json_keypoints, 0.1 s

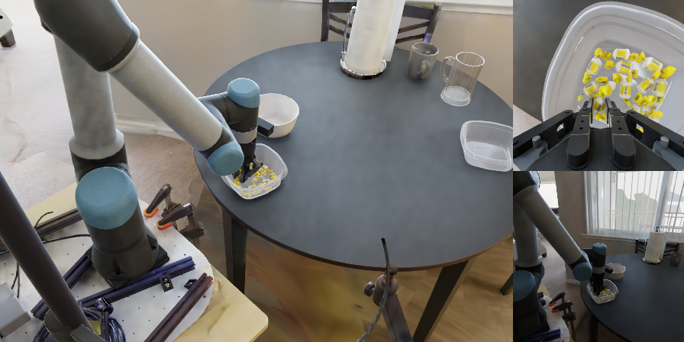R 370 6 24, -1 7 -100, 17 -98 -7, 17. Camera -208 -646 916, 49 50 -71, 71 -70 0
{"arm": {"points": [371.5, -3.1, 143.4, 366.6, 23.8, 25.1, 373.0, -12.8, 22.4]}}

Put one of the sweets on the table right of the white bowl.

{"arm": {"points": [371.1, -1.0, 166.5, 368.0, 15.6, 47.3, 371.5, -4.1, 46.1]}}
